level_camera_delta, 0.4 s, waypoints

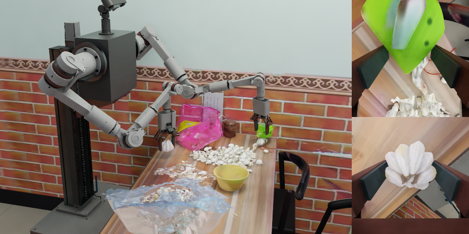R -46 853 1889, -1 100 -1, -88 -1 -48, 63. L 457 835 2065, 11 99 12, 67 1 -74, 62. Camera 904, 0 34 94, 100 0 0

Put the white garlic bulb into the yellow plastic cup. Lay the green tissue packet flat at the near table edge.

R520436454502500500490 L463449412500500499481
